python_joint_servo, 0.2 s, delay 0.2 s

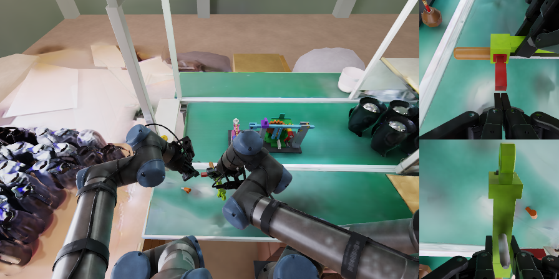R joints -40 -70 -136 -46 92 -144, 341 -14 178, 17 27 -95, -27 94 22, 19. L joints -70 -68 -134 -75 59 93, 351 75 186, 9 -52 -85, -96 -28 8, 2. Camera -85 -1 914, 65 2 -76, 3 -100 -1
right.servo_j([-0.692, -1.225, -2.370, -0.802, 1.614, -2.518])
right.gripper.move(0.019)
left.servo_j([-1.224, -1.180, -2.330, -1.316, 1.022, 1.626])
left.gripper.move(0.002)

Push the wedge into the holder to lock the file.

right.gripper.move(0.000)
left.servo_j([-1.228, -1.191, -2.341, -1.296, 1.022, 1.629])
